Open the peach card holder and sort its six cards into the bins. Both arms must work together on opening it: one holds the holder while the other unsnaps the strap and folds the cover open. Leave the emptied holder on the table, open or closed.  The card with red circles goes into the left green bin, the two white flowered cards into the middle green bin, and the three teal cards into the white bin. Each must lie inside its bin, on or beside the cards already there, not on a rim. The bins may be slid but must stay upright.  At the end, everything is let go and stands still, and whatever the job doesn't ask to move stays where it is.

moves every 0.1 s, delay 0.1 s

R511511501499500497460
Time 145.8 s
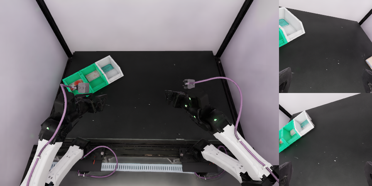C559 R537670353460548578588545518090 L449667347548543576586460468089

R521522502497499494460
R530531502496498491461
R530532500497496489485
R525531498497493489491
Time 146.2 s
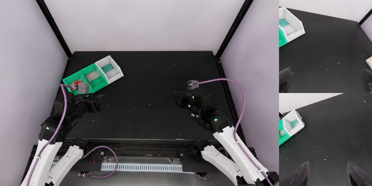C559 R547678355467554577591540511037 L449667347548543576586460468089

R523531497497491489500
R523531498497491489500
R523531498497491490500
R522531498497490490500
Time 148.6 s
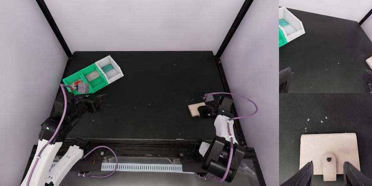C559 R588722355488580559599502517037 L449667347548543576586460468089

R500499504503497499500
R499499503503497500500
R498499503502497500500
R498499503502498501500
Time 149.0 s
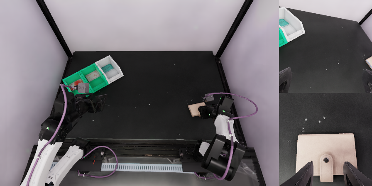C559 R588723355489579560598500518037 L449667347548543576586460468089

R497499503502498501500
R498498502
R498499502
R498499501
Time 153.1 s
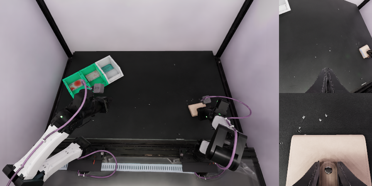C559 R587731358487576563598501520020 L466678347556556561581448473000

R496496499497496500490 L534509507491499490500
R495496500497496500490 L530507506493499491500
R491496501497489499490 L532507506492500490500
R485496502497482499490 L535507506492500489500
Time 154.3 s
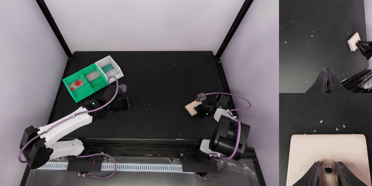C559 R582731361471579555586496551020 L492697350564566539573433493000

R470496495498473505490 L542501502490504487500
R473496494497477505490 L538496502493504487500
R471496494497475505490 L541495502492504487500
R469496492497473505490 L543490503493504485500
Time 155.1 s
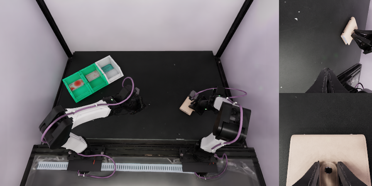C559 R573731364452579537557496582021 L508708351573566521566425508000

R467497489497467505490 L538491503492504486500
R467497488496467505490 L541496503496503489500
R468498487495468505490 L544501505500503491500
R469498487496468505490 L546503505502503492500
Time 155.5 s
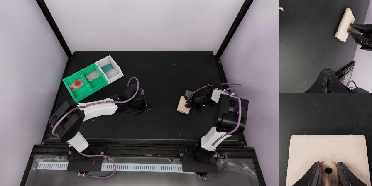C559 R566731366443580522532497595020 L517713351576564513562423515000

R475497486496476505490 L536496505503502492500
R477498485496477504490 L532495508503500492500
R479498486496479504490 L529493509504499493500
R479498486495478504490 L530495510504499493500
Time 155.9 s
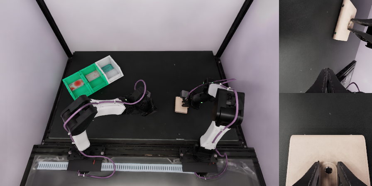C559 R562731366440579510512496599020 L524718351577562512561422515000

R483498487495483503490 L525494508504500494500
R485498487495485503490 L521493507504500494500
R486498487495486502490 L520490508504500494500
R487498488495487502490 L521490508504500494500
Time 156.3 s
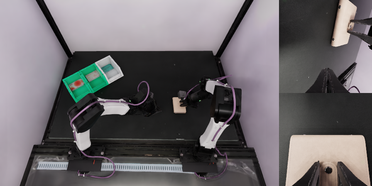C559 R559731366438579502500497600020 L528722352578562512560421514000

R488498488495488502490 L521491507504500495500
R489498488495489502490 L519492506504500495500
R489499489495489502490 L518491505503500495500
R489499489496489501490 L518491506503500495500
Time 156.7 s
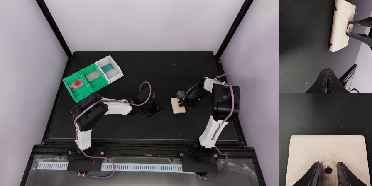C559 R557731366438578498493497600020 L531724352578561512560421514000

R490499489496490501490 L518490506503500495500
R491499489496492501490 L516488505504500495500
R493499490495494501490 L514486504503500495500
R494499490495495501490 L512485504503500496500
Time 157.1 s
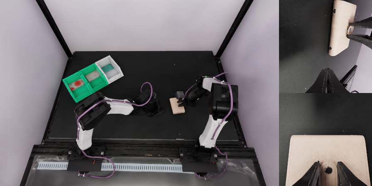C559 R556731365438578495489497599020 L532725353578561512560421514000

R494499490495495501490 L511485504503500496500
R494499490496495501490 L511486504503500496500
R494499490496495501490 L510487503503500496500
R494499490496495501490 L509488503502500496500
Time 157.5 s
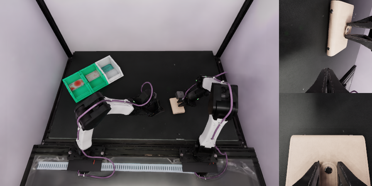C559 R556731365438578495488497599020 L533724353579560513559420513000

R494499490496495501490 L507491502502500497500
R494499490496495501490 L504495502
R494499490496495501490 L501498500
R494499490496495501490
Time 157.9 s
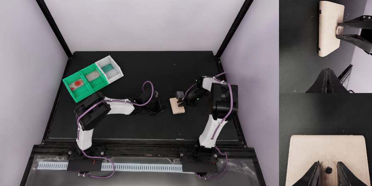C559 R556731365438578495488497599020 L535722354581557514556418512000

R494499490496495501490
R494499490496495501490
R494499490496495501490
R494499490496495501490
R494499490496495501490
R494499490496495501490
R494499490496495501490
R494499490495495501490
R494499490496495501490 L511505502500501501500
R494499490496495501490 L523509505500502501500
R494499490496495501490 L534513508500503500500
R494499490495495501490 L539515509499503501500
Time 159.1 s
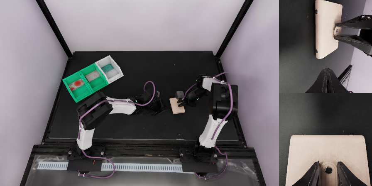C559 R556731365438578495488497599020 L541723355581557513556418510000

R494499490496495501490 L534515508499503501500
R494499490496495501490 L531513508499503501500
R494499490496495501490 L522514505
R494499490496495501490 L514516504498501503500
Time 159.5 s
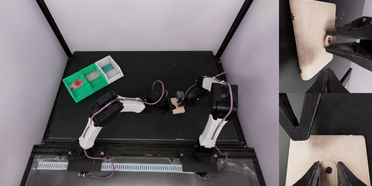C559 R556731365438578495488497599020 L552727358582555511555417508000

R495499490495495501490 L507519501498501503500
R494499490496495501490 L503520500498500503500
R494499490496495501490 L502521500
R495499490496496501490 L503520501
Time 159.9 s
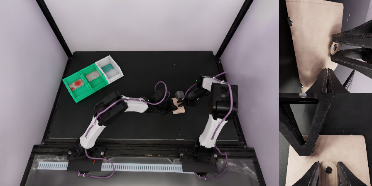C559 R556731365438578495488497599020 L553732358581558510557418509000

R496499493496496501490 L503514501
R497499495496495501490 L502513500
R499499497496495501490 L499513499
R500500499496496501490 L499513498498500503500
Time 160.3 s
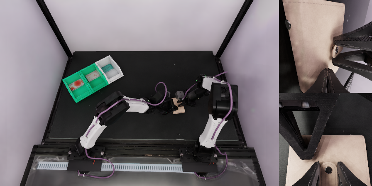C559 R556731365438578493487498599020 L554732358583555511555417508000

R500497499496497501490 L498514498498500503500
R500494499497497501490 L498514498498500503500
R500491499497497500490 L498513498498500503500
R500488498498498500490 L497513498498500504500
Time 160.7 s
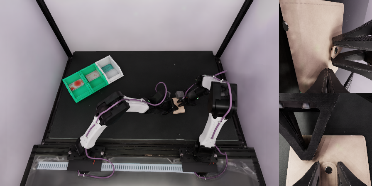C559 R556731366438578491485499599020 L555732359583555511554416508000

R500488498 L496513497498500504500
R502486499 L495513497498500504500
R504484499 L495512497498500504500
R504483499 L495512497498500504500
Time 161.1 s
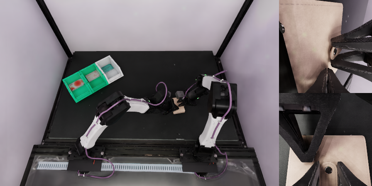C559 R557731366438578491485499599020 L555732359583554511554416508000

R503483499 L494512497498500504500
R502483498498499502490 L494512497498500504500
R501483498498499502490 L494512497498500504500
R501483498498499502490 L494512497498500504500
R501483498498499502490 L494511497498500504500
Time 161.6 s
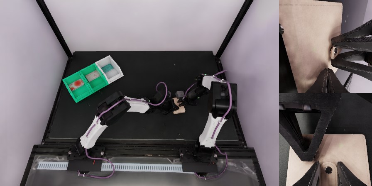C559 R557731366439579491484499599020 L556732359584554511553416508000

R500484498497500502490 L494511497498500504500
R499486497497500503490 L493511497498500504500
R498491497498501503490 L493511497498500504500
R497494496498502502490 L493511496498500504500
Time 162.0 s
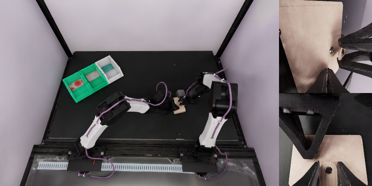C559 R558728366439579489482500598020 L556732359584553511553415507000

R497495496498502502490 L493512496498500505500
R497495496498502502490 L493512496498500505500
R497495496498502502490 L493512496498500505500
R497495497498502502490 L492512496498500505500
R497495497498502502490 L492512496498500505500
R497496497498502502490 L492512496498500505500
R498496497 L492512496498500505500
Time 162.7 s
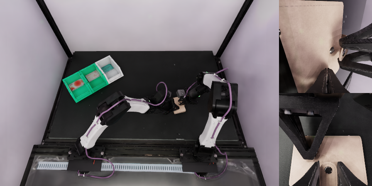C559 R558728366439578489482500598020 L556732359584553511553415507000

R498497497 L492512496498500505500
R498497497 L492512496498500505500
R498498497 L492512496498500505500
R498499497 L492513496497500505500
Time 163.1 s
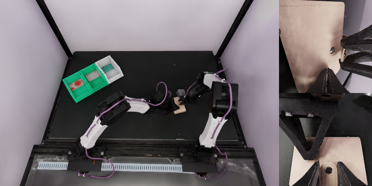C559 R558727366438578490483500599020 L556731359584553511552415507000

R498500497 L492513496497500505500
R498500497 L492513497498500505500
R498500498 L492513497497500505500
R498501498 L492513497498500505500
R499501498 L492513496498500505500
R499501498 L492513496497500505500
R499501498 L492513497497500505500
R499501498 L492513497497500505500
R499501498 L492513497498500505500
R499501498 L492513497498500505500
R499501498 L492513496497500505500
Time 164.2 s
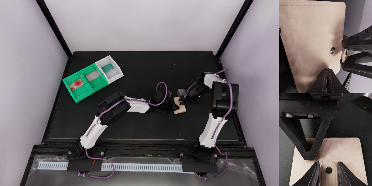C559 R558727366438578490484500599021 L556731359584553511552415507000

L492513497498500505500
L492513497498500505500
L492513497498500505500
L492513497498500505500
L492513497498500505500
R500501499499499500520 L496509499498500505500
R500501499499499500520 L500504500498500505500
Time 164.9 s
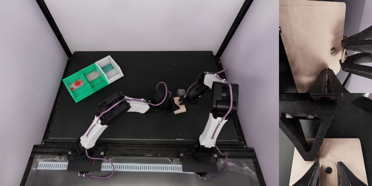C559 R557727366437577490485501599023 L556731359584553511552415507000

R512494501496504499517 L500504501498500505500
R528493511499508494500 L501501501499500503500
R536491518498514492500 L500502501
R539490525498517491500 L500502501
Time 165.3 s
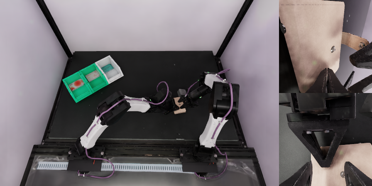C559 R559723361432572484494516599039 L556732359582556509556417509000

R532494527497517489500 L500502501
R525499525494516489500 L500502501
R521504523493516488500 L500502501
R521507524492517488500
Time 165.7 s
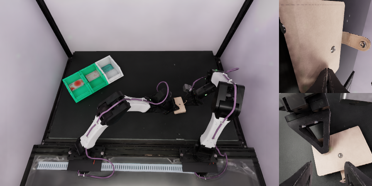C559 R563718363431572488513529595039 L556732359582556509556417509000

R522510524491517487500
R522511526491518487500 L500502501
R523514527490518487500
R523517526490518487500
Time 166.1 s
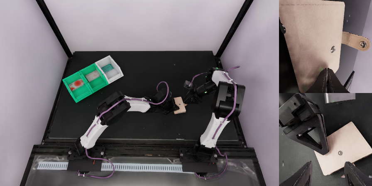C559 R563716365432572489532543584039 L556732359582556509556417509000

R523519526489518487500 L500502501
R522520525489518487500 L500502501
R522521525489518486500 L500502501
R521521525489518486500
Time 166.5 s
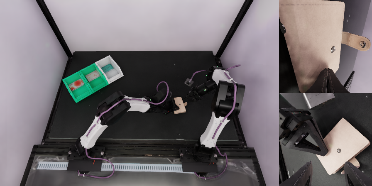C559 R564716367432572489548556567039 L556732359582556509556417509000

R520523525489518486500 L500502501
R518524526489517486500 L500502501
R516526526489517486500
R513528527490517486500 L500502501
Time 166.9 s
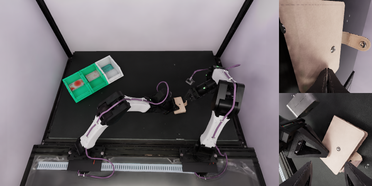C559 R564717369432572488562566543039 L556732359582556509556417509000

R510529526492516486500 L500502501
R509529527495513486500 L500502501
R509530527497511487500
R512529526501506488500 L500502501
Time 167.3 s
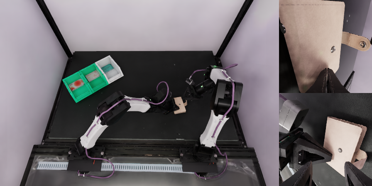C559 R562718370432572487569569520039 L556732359582556509556417509000

R512530525502506488500 L500502501
R511530525502506488500
R510531525501506488500 L500502501
R509531524501505489500 L500502501
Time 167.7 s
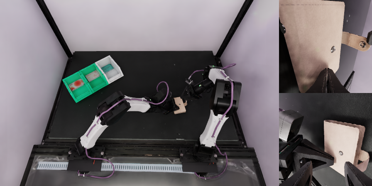C559 R561720371433573487572569508039 L556732359582556509556417509000

R511530522504503489500
R513528522507500490500 L500502501
R515527521509498490500 L500502501
R515526520509496490500 L500502501
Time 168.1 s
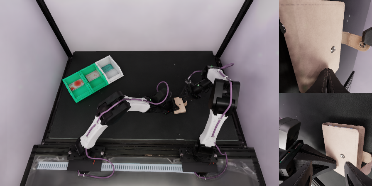C559 R560721372433573487573568500039 L556732359582556509556417509000

R515526520510496490500 L500502501
R514526519510496490500 L500502501
R514525519510496491500 L500502501
R514523518509496491500 L500502501
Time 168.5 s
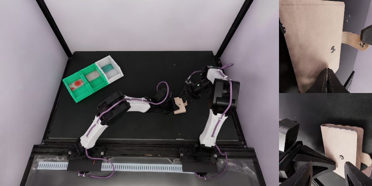C559 R560723373433573487574567500039 L556732359582556509556417509000

R513518516509496491500 L500502501
R513517515509496491500 L500502501
R513515515509496491500 L499503500
R511512515509497492500 L499503500
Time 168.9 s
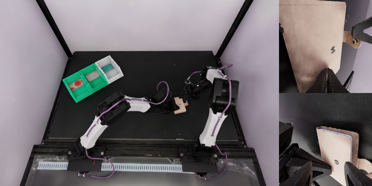C559 R561724373434574487574567501039 L557731359582556509555417509000

R511510514508497493500 L498503500
R511510514508497493500 L498503500
R511510514508497493500 L498503500
R508506511506498495500 L498503500
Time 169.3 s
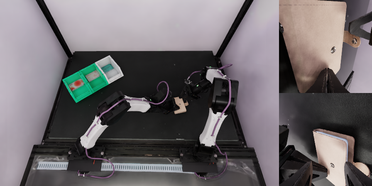C559 R561725374435575487575566503039 L557731359582556509555417509000

R508506510506499495500 L498503500
R508506510506499496500 L498503500
R507506510506499496500 L498503500
R507506510506499496500 L498503500
R507506510506499496500 L498503500
R507506510506499496500 L498503500
R507506510506499496500 L498503500
R507506510506499496500 L498503500
R507506510506499496500 L498503500
R507506510506499496500 L498503500
R507508510506499496500 L498503500
R507511510506499496500 L498503500
R506513510506499496500 L498503500
R506516510506499496500 L498503500
R506516510506499496500 L498503500
R506516510505499496500 L498503500
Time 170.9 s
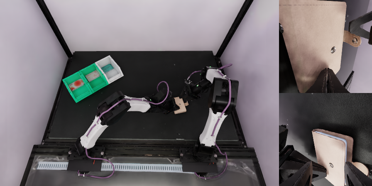C559 R561725374436576488576565504039 L557731359582556509555417508000

R506515509505499496500 L498503500
R504512507504499497500 L498503500
R499500502 L498503500
R496491500502501503500 L498503500
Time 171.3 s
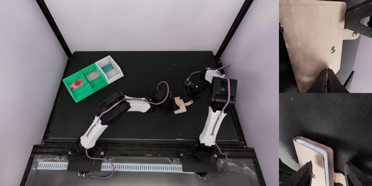C559 R565732377442581489580559508039 L557732359582556509555417508000

R495490499501501504500 L498503500
R495490498501501504500 L498502500
R495489500501501504500 L498502500
R495489500501501503500 L498502500
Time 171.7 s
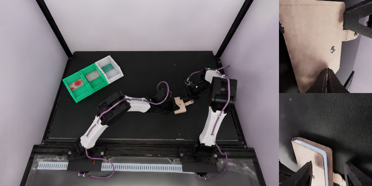C559 R564733377441580489580559508039 L557732359582556510555417508000

R496490500501501503500 L498502500
R497492500 L498502500
R498495499 L498502500
R499499498 L499501500
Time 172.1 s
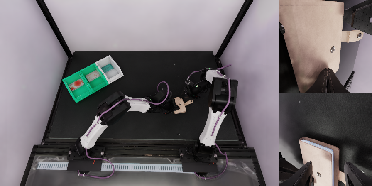C559 R563730377439579491579561509039 L557732359582556510555417508000

hold
hold
R501501498
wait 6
R496502499499498499500
R491503499499495499500
R488503498499496499500
R485503498499496499500
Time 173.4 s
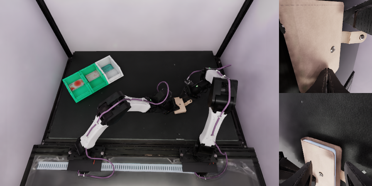C559 R562730377439579491578561510039 L557732359582556510555417508000

R487499498499497499500 L496489499499498501500
R491495499 L494477499500496501500
R493490499 L481469498500495500500
R493485499 L470462498500495499500
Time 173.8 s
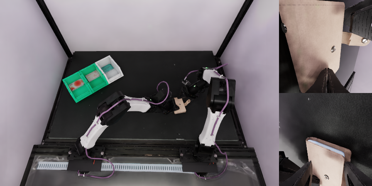C559 R560730376439579488578562511039 L555732358580559510558419510000

R493486502 L476462500501497496500
R492484504 L479455502502498492500
R491483506503501499500 L481444509505499487500
R493486508503501499500 L496430514508499481500
